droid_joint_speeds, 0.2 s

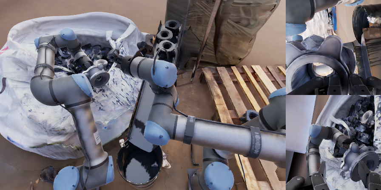R joints -17 -77 -107 -18 62 80, 405 115 743, 69 64 -34, 1 -48 -88, 53. L joints -73 -133 -44 -174 70 -85, 497 254 554, -79 -60 -15, 21 -4 -98, 11. Camera -123 -14 1148, 63 0 -78, -2 -100 -2

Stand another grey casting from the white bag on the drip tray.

[0.00, 0.00, 0.00, 0.00, 0.00, 0.00, 0.38, -0.26, 0.04, -0.37, -0.88, -0.36, 0.58, 1.00]
